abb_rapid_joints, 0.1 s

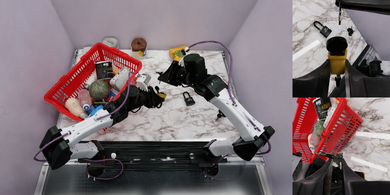R joints 37 79 88 -39 -4 44, 299 -34 331, 65 57 -50, 18 -75 -63, 17. L joints -49 69 48 7 7 -37, 234 -27 250, 54 -81 -24, -57 -56 60, 24. Camera -151 56 973, 47 -2 -88, 0 -100 2
T_ROB_R: MoveAbsJ [36.7,78.7,88.0,-38.5,-3.5,44.4], vmax, fine, tool0;
T_ROB_R: g_MoveTo 16.9;
T_ROB_L: MoveAbsJ [-49.3,68.9,48.4,7.2,6.7,-37.0], vmax, fine, tool0;
T_ROB_L: g_MoveTo 24.5;

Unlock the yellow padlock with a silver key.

T_ROB_R: MoveAbsJ [35.4,78.3,83.5,-29.7,-13.1,48.9], vmax, fine, tool0;
T_ROB_R: g_MoveTo 0.0;
T_ROB_L: g_MoveTo 0.0;
